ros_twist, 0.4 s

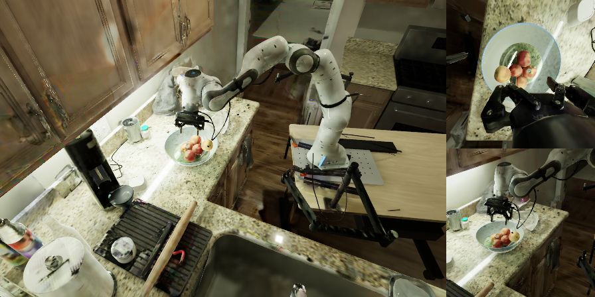R 717 68 174, 13 2 -99, 99 5 13, 82. Camera 439 1014 1027, 8 -71 -70, -99 -11 0

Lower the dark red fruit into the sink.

twist: {linear: {x: -0.001, y: -0.002, z: 0.001}, angular: {x: 0.00, y: 0.00, z: 0.00}}
gripper: {position: 0.082}
